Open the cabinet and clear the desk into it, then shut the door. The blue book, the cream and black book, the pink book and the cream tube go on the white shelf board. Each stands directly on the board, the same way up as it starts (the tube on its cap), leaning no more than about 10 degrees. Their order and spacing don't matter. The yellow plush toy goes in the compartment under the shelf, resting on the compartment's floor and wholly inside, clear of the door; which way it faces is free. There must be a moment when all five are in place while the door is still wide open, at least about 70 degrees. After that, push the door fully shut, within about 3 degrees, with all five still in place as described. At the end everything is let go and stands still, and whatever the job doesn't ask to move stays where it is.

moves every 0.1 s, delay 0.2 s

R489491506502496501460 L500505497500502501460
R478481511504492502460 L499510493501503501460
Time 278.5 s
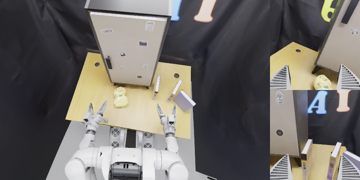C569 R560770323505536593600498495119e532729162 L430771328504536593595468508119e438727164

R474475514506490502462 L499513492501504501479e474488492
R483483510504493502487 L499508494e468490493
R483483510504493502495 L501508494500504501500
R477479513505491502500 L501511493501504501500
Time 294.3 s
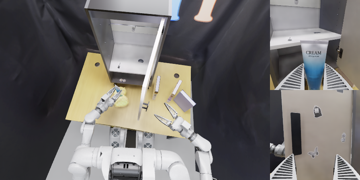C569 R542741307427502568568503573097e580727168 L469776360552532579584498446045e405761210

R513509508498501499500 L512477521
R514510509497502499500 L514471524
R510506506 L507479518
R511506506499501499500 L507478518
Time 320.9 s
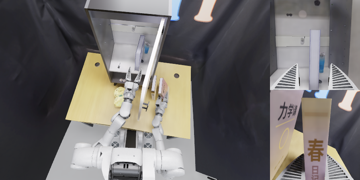C569 R574829370530524592588457482048e538769216 L502737383521502598598499479074e428770246

R514482496504499517490 L499502500
R511477496503500514490
R507475496502500511490
R504478497502499508490
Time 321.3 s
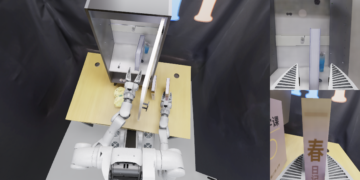C569 R580824368524526594596481481048e540768212 L501738383521502598598500479074e428770246

R502489498501500504490
R501490498501500503490
R501489498501500504490
R502488498501500504490
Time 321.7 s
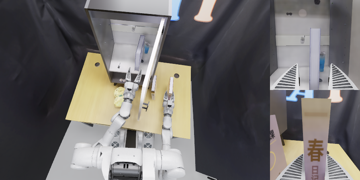C569 R582817367521527594598491481048e540767209 L501738383521503598598500479074e428770246

R501491499501500503490
R501492499501500502490
R500493499501500502490
R500493499501500502490
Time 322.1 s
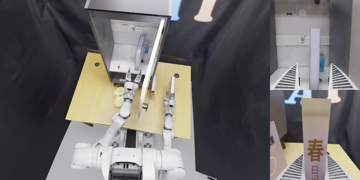C569 R583814366520527594598496481048e540767207 L501738383521503598598500479074e428770246

R501493500501499502490
R501493500501499502490
R500494500
R499497500
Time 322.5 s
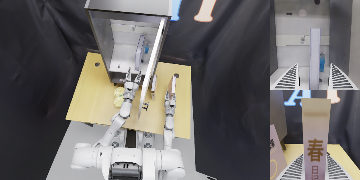C569 R583812366519526595598499481048e540767207 L501738383521503598598500479074e428770246

R500498500
R500498500
hold
R499498500
R499498500
R500498500
R500498501
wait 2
R495498487500495501490 L500507487499505501516
R490497474499489501490 L500513474499511501516
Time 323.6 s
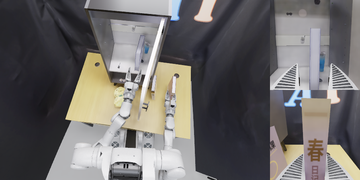C569 R583811366518526595598499481048e541766205 L501738383521503598598500479074e427770245

R489500466499487500490 L501518467498514501509
R488501465499487499490 L501518466498514501500
R488501465499487500490 L502517465499514501500
R488500466499486500490 L502517465499515501500
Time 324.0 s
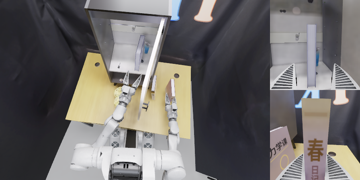C569 R579809357504526596600500496048e546763197 L500743374535505594594501465089e416768237

R489500466499486500490 L502517465498515501500
R489501466499487500490 L503517464498515501500
R489502465499487500490 L503517464499514501500
R488502466499486500490 L502517464499514501500
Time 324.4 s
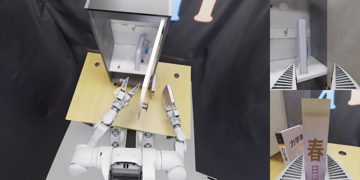C569 R574808344485526595599501516048e554758188 L499749361553507585585502447089e399761226

R489501466499486500490 L502518465498514500500
R488501467499486500490 L502519466498514500500
R487501467499486500490 L501519466499513500500
R487500467499486500490 L501518466499513500500e488482485
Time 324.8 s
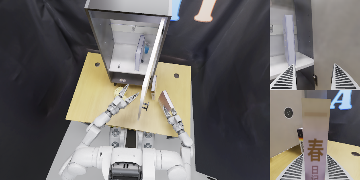C569 R568807331465526590593501536048e561753183 L498755348568509573573503431089e388752217

R487500468499486500490 L500518466498513499500e490485487
R486500469499486500490 L499517467498512499500
R486500469500486501490 L499516468499512499500
R486500469500485501490 L500515468499512498500
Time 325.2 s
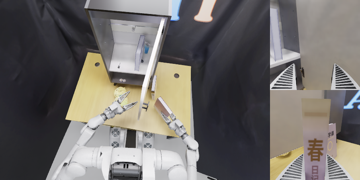C569 R561806318447527581584501554048e568750181 L498762334580510559559503419089e382745212

R485500471500485500490 L499515468500512498500
R484498473500485500490 L498515469500512499500
R483497473500484501490e525491508 L498515470500512499500
R482497474501484501490e529489510 L498514470500512498500
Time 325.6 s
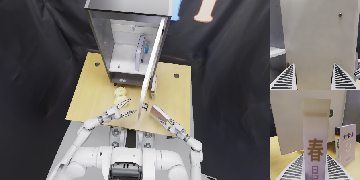C569 R553805305430526567570502572048e574748183 L497769321590510543543502410089e379740211

R480500471501483500490 L498513470500511498500
R480501471500483500490 L498513471500511498500
R479498474500483501490e524493516 L498513470500511498500
R480497476501483501490e527490518 L498512471500511498500
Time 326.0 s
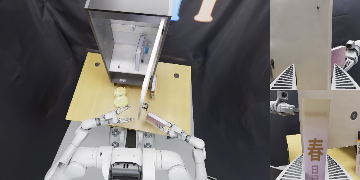C569 R545804294416525549550501586048e583745186 L496776307596509527527501404089e377739213

R481499474501482500490 L498512471500511497500
R481498475501483500490 L498512473501511497500
R482497479501485501490e518494518 L498511476501510498500
R484498482501488501490e520491518 L498508481501508499500
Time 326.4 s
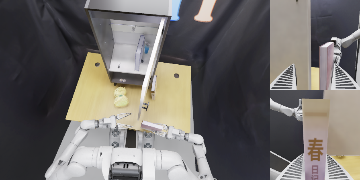C569 R536803282406524526527500596048e591743192 L495783294599507510510500400089e377740217

R490500487501490499490 L498506485501506498500e491495520
R495499494500495500490 L499502493501504498500e489491520
R498500499 L496502496501503500500
Re515487509 L498501494501503499500
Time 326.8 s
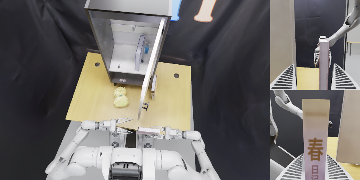C569 R530802276403523511511499599048e597741198 L495787284600505498498500400089e376741222

Re519483511 L499502492500503499500
R503501500 L499501496e493493516
R501502499 L499500497500502499500e491491519
L496500499
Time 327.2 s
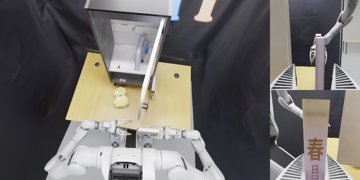C569 R529802276403522510510498599048e601738200 L494789281600506494494500400089e375740226

Re516483513 L498499500501501499500
Re519481516 L499499497501502498500
R504500501 L499499497e496495514
R501499503 L500498500e494492515
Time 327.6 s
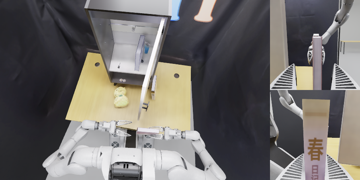C569 R529803275403522510510500599048e603736202 L494791279599506491491500400089e373738230

L497498504
Re508491508 L498497505
Re507492507 L499497503
L500497503
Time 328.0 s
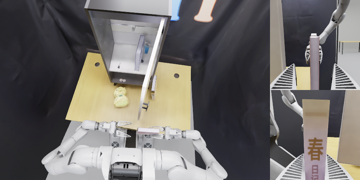C569 R529802275403522510510499599048e605734203 L494791278599505489489500401089e372736234

L500497503
L500498502
hold
hold
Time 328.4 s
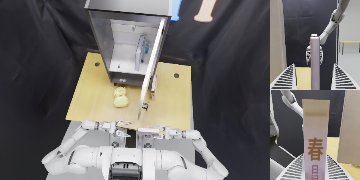C569 R529802276403522510510499599048e607732205 L494791278599504490490501401089e372736234

hold
hold
L513503500
L527506499
